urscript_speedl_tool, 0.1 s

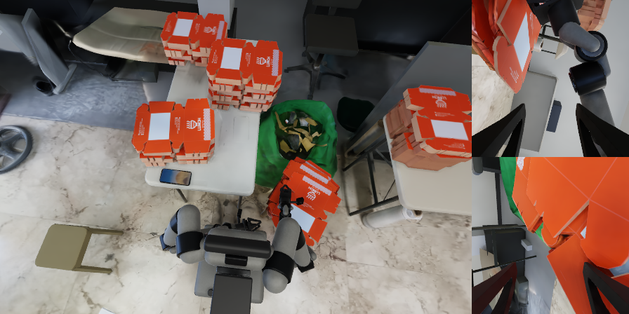R 342 1415 407, 19 54 82, 5 83 -56, 68. L 158 1349 188, 97 7 23, 2 -97 24, 52. Camera 1244, 2 91 41, 100 -2 0

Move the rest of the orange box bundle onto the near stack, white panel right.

speedl(in_tool([-0.016, 0.019, -0.040, 0.00, 0.00, 0.00]), a=5) # right
rq_move(58) # right
speedl(in_tool([0.000, 0.000, 0.000, 0.00, 0.00, 0.00]), a=5) # left
rq_move(106) # left
